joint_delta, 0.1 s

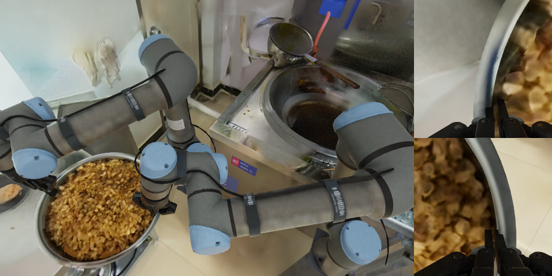R joints 39 -103 -86 -70 88 109, -285 283 247, -9 18 -98, 32 -93 -20, 4. L joints -295 -95 -90 -91 97 -230, -409 603 256, 4 -15 -99, 39 -91 16, 6. Camera -443 -9 963, 54 33 -77, 53 -85 0

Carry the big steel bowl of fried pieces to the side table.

R498479514511502506496 L484483506509505494494
